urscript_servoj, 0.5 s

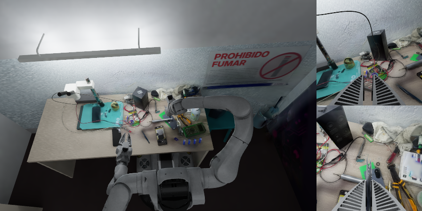R joints 40 -34 -129 -116 155 -18 -45, 543 -36 179, 43 14 -89, 30 -95 -1, 10. L joints 159 22 -19 -166 -13 27 10, 370 271 184, 93 -2 -37, -13 -95 -28, 18. Camera -146 49 1367, 53 -1 -85, -6 -100 -2
servoj([0.6914, -0.6009, -2.2589, -2.0289, 2.7077, -0.3057, -0.7914]) # right
rq_move(235) # right
servoj([2.7718, 0.3861, -0.3388, -2.9015, -0.2190, 0.4676, 0.1679]) # left
rq_move(217) # left

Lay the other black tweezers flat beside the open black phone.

servoj([0.6558, -0.5605, -2.2525, -2.0593, 2.7048, -0.2343, -0.8048]) # right
rq_move(243) # right
